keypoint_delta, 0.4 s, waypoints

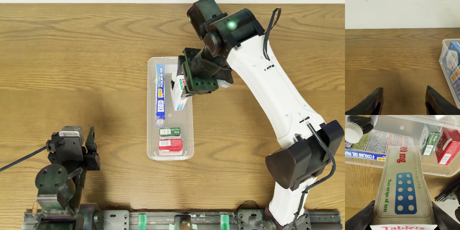R 30 655 297, -42 90 -8, 19 0 -98, 49. L -215 681 187, 0 33 95, 100 0 0, 40. Camera 893, 1 95 32, 100 -1 0

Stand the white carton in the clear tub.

R490563489511504498509503507 L500500500496500500505500500
